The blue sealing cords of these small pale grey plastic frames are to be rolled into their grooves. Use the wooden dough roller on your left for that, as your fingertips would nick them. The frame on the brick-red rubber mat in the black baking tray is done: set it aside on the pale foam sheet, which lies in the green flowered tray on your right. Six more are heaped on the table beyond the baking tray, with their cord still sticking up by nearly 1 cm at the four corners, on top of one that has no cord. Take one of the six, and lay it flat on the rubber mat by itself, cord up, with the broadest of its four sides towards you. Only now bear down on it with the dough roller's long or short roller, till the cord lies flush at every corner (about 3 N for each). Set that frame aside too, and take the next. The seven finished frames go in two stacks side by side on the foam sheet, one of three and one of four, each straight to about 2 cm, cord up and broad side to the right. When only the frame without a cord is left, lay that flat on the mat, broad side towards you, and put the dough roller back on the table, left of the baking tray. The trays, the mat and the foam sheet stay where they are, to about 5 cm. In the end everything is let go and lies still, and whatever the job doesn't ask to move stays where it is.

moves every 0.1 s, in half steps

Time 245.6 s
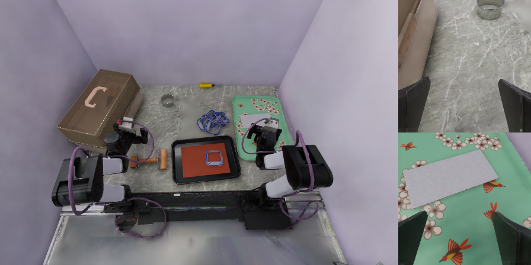C560 R589696371530528591595493470091 L425690367523520595597496478090

R500488500 L507498490489512503500
R500478500 L513498480479524505500
R500464500 L524490463464544513489
R500448504 L529478459458560521489
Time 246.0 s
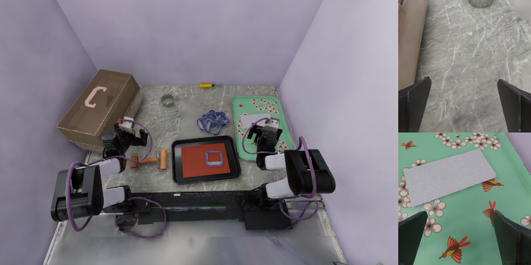C560 R589694370530529591595493470091 L426689364531530590595495469084

R488444510497488501500 L539486448447572528484
R477440517492476503500 L548510426436578532492
R447444524482454504490 L551528407430580538487
R424454524473438504490 L550530395431582541492
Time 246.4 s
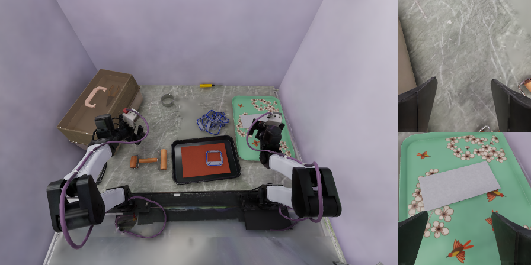C560 R587686372523529593597494478089 L429685361547552572584500446071

R417474520470434502489 L551528389437584546487
R422488511468440501495 L551526385443584549492
R433494503471448499493 L545532379452580556488
R439488504476452499495 L537534382459578560493
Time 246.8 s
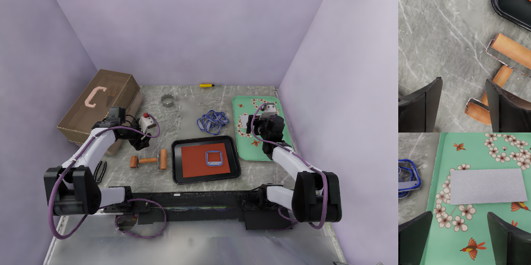C560 R575682375496541591600495506077 L438688350553578534556497417057

R440482507479454498493 L530534387468574565489
R441480510481454497495 L523530397475572566493
R439478509481452497493 L510520421484558557492
R439476509484452496495 L499512441490546549500
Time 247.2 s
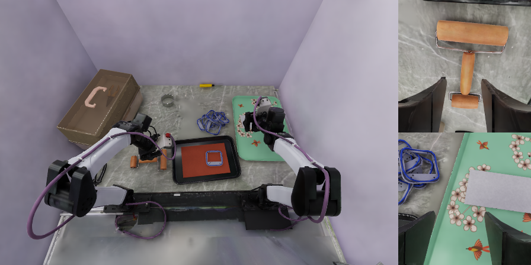C560 R567680377478551583596496528068 L448694333533594503518496402044

R436474510484452496493 L488504467494526533500
R435474507485452494500 L484500483496512520500
R436474505485452494493 L484496492496506512500
R437474503486452493500 L488496493496504507500
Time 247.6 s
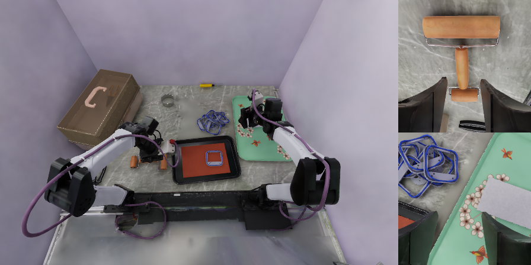C560 R559677379463558573588497547060 L447695331523597500512498401043

R440476502484452492493 L490494493497504505500
R440476502484452492500 L492494494496504503500
R441476501485452490493 L494494495
R440476498485452490495 L498494499
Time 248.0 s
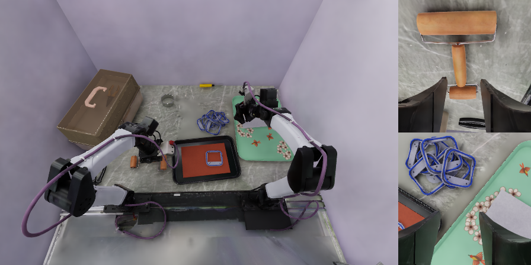C560 R551675381452565560576497565053 L446695329521598498510496401043

R440476493487452491493 L501494503
R442476494487454491500 L502494505
R445478494485454490493 L502496505
R446478492485454490495 L501498503
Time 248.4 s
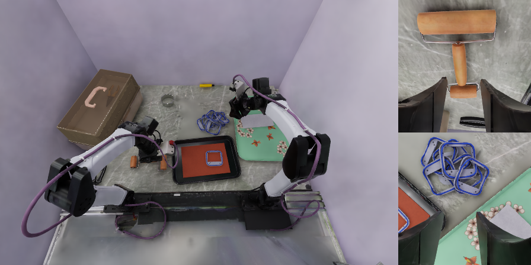C560 R543672383446571546562496579045 L446694330521598498509496401043

R454482489487460491495
R462486482488466493500
R469488482489470494500
R469484486490474497500
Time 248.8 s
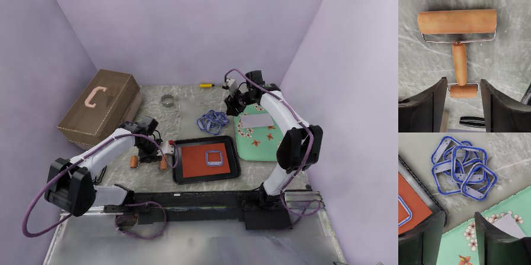C560 R538671383444575534550497587042 L446694330521598498510496401043

R476484490494480499500
R481488488495486502500
R489490487496490503500
R489488490498492504500
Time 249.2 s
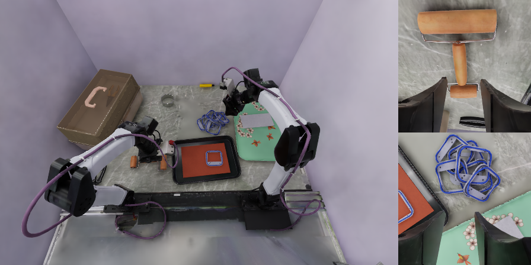C560 R536671382444577530546498589042 L446694330521598498510496401043

R488486493500492504500
R488486493499492506500
R488486496500494504500
R490490497
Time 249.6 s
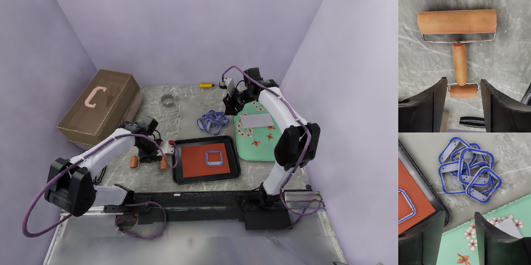C560 R535669382442576529543499590042 L446694330522598498510496401043

R495498497
hold
hold
hold
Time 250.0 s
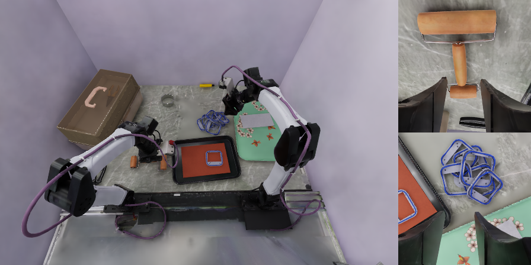C560 R535669382441576528543499591042 L446694330522598498510496401043

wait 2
R492516480495514493500 L500516504
R482530461490530484500 L501530507
R467554429481552472494 L502548513
R463558411479570462494 L500564509
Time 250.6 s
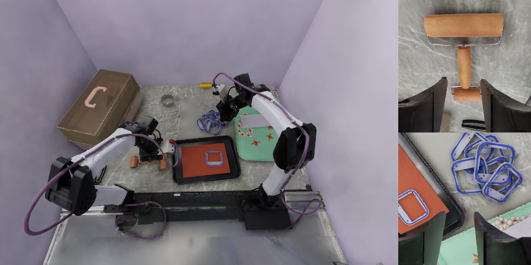C560 R529677373450583524549505587039 L446696332523597500510498401043

R468552411478584459494 L498570504
R476552417479594458500 L499566506
R484560419474602459500 L502558505499504502495
R487570409467604460500 L504556502499504502495
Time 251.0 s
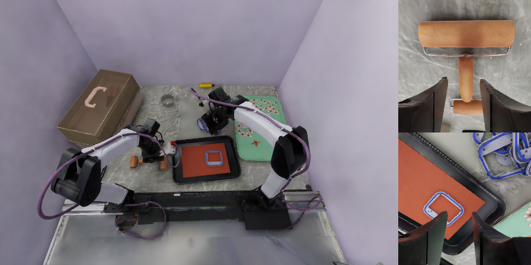C560 R518684358473593524574504567036 L447704333522597499511497401040

R488584401459604463495 L505552496
R487590396453604464495 L505548494
R486574407459596471495 L508540493
R484558419463590476500 L509536491
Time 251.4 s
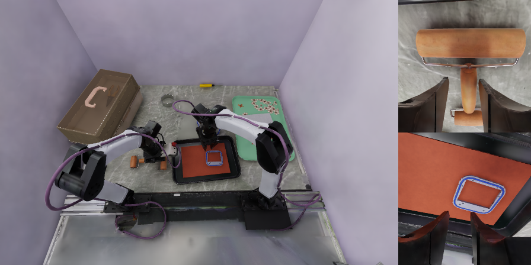C560 R513698341494600506595504531031 L447709334523597500511497401039

R493544449477570483500 L508530489
R498538470486552488500 L509528487
R505522487494534490500 L506524485
R511516492497522492500 L506522485
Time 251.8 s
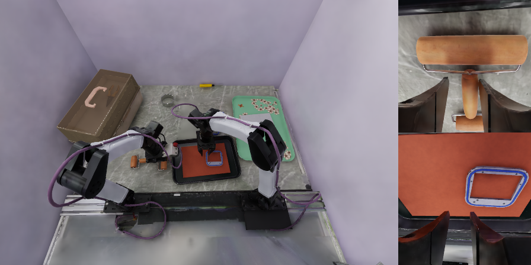C560 R511702337498600498600502509030 L449710335523597500510498401039

R514514494498514490500 L502520483
R516510495500508491500 L499520484
R516510495500506491500 L498520483
R516510495500506491500 L498520483
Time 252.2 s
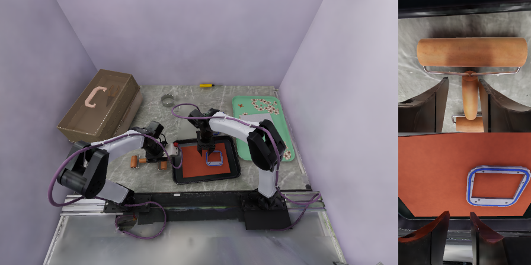C560 R511703337498600498600502506030 L449710335523597500510498401039

R516510495499506493500 L498520483495502504500
R516510495499504493500 L497518485
R513506498501502494500 L497510489
R508502502 L496504498
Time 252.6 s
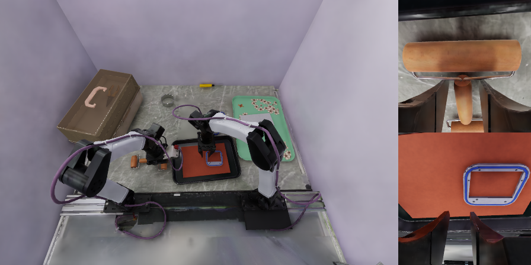C560 R512704336500600497600500504030 L449712333522598498509496401039

R507500504
R505500503
hold
hold
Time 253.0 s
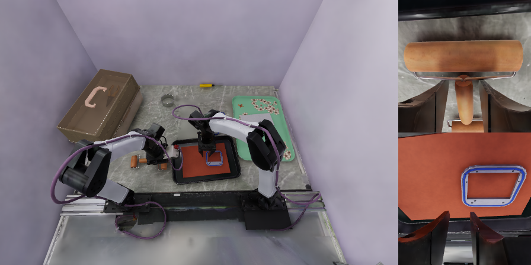C560 R513704336501600498600499504030 L449712333522598499509496401039

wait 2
R501502498
R500504500
R504520502500496500500
R503530506
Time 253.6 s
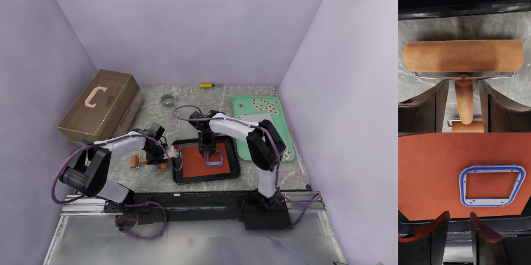C560 R514705335502600497600498504030 L449712333521598499509496401039

R502534510
R497534514503496504500
R492530519504496505500
R492524519504496505500
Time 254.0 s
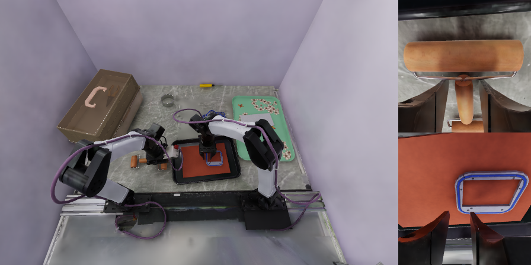C560 R514709335503600496600497505030 L449712333521598499509496401039

R494522520504496505500
R497522519
R498518517
R498518517
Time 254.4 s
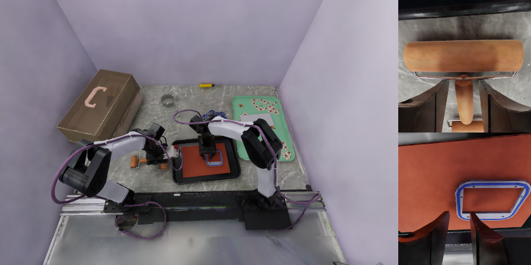C560 R514712335503600496600497506030 L449712333521598499509496401039

R498516517
R498516517
R499514515
R497512514
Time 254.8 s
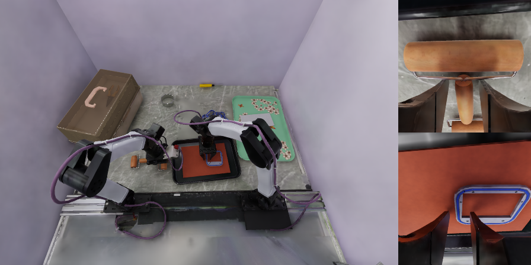C560 R515713336503600497600497506030 L449712333521598499509496401039

R497508514
R495506513
R497506514
R495506513
R496504512
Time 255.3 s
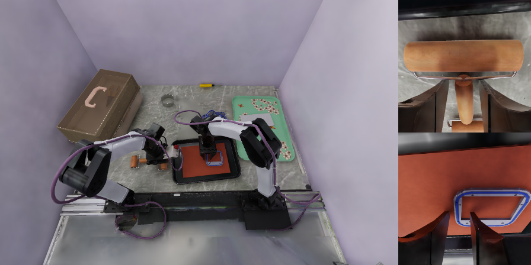C560 R515714336503600497600497506030 L449712333521598499509496401039

R498502508
R497500505
R498498504
hold
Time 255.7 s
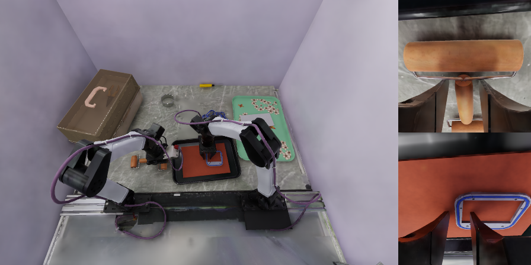C560 R515714337502600498600498507030 L449712333521598499509496401039

hold
hold
R500498500500502500470 L501500498500500500461
R500498500500502500470 L500500500500500500461
R499498502500502500482 L500500500500500500476
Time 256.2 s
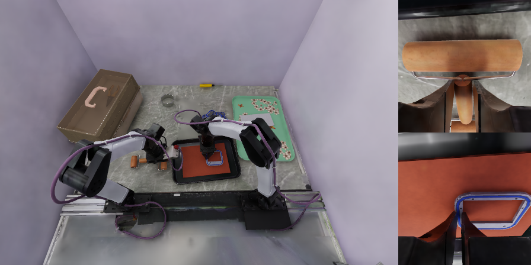C560 R514714337502600498600498507008 L449712333521598498510496401022

R497498501500500500493 L500500500500500500478
R497498501500500500493 L500500500500500500478
R497498501500500500493 L500500500500500500478
R497486501
R497474501
R497458501
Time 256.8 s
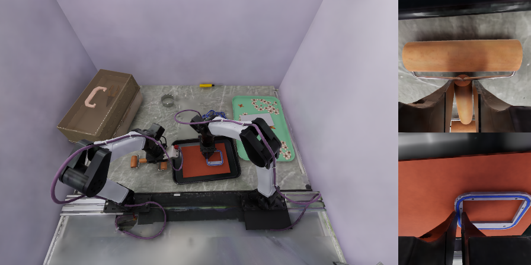C560 R515714337502600497600498507008 L449712333521598498510496401023

R497444501
R511428508502490501493
R525416513501480503493
R570424539501456503493 L498476499
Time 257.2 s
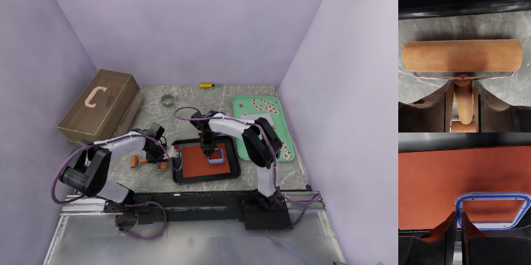C560 R516708339503600496599497511008 L449712333521598498510496401023

R608436561503434504493 L494454499
R640456578501418503493 L490430502502500496490
R652468580501408503493 L491406509505500491490
R652474580501400503493 L494400524510502476490
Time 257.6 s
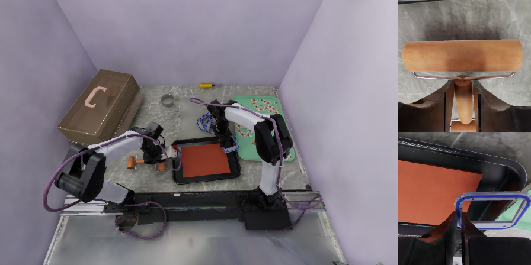C560 R537705352503600496592499539008 L447706330521598496510494401023

R650476581501396503493 L493406526511504461490
R649476583502394501493 L492422519508508455490
R646478588504394502493 L499432511508512455490
R646482592502394501493 L511444513510514464490
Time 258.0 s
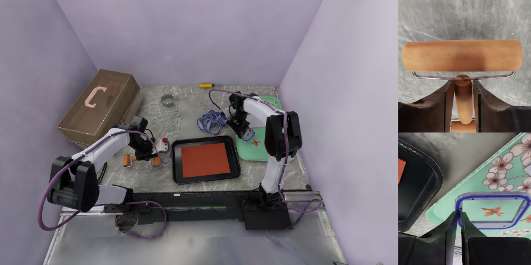C560 R561703364503600499569499573008 L443699331536593497511493401023

R646490592499394502493 L519454515511512474490
R644498591497392501493 L522462518511510483490
R643498589496392500493 L517466523512506486490
R634496584496396500493 L514466525513504489490
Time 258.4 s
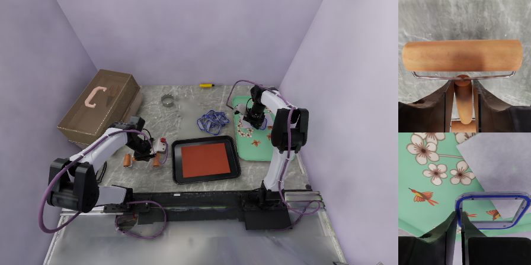C560 R585703378503600501532498595008 L444697331541591495507491401023

R626494582497398501493 L514466525513504489490
R592504562496414503493 L510470523512502490490
R562514541495428502493 L506480514508500493490
R523524521494448503493 L503492504
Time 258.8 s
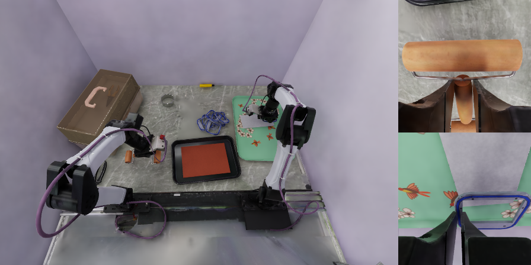C560 R603705388504600502498498600008 L445693334545589500505497400023

R501532512495462504493
R491520509498476504493
R487512507501484503493
R487508502500490504493
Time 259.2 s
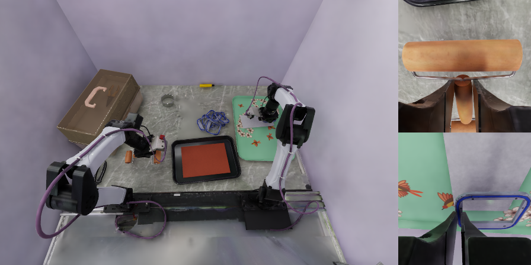C560 R604707389504600501487499599008 L446693333545589499505496400023

R487508500498492504493
R486508497498494504493
R486508497498494504493
R488508496
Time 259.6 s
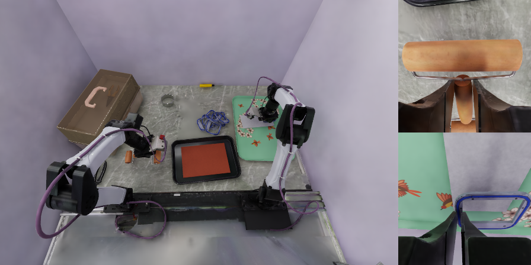C560 R604707389504600502486499599008 L446693333545589499505496400023

R490508497
R492504498
R491502500
R493502501
